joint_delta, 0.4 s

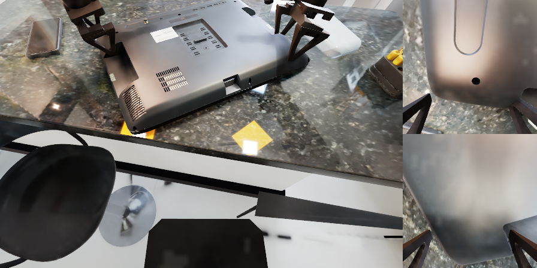R joints -97 30 112 -58 -100 67 68, 621 -177 40, -17 21 -96, 99 4 -16, 100. L joints 100 -43 -112 75 89 -27 -67, 649 271 39, 14 -4 -99, -84 -53 -10, 100. Torso joints 44. Base. Camera 218 24 308, 50 0 -87, 0 -100 0

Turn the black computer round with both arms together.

R498511500485501503500499 L509500503465493508501499 B500500501
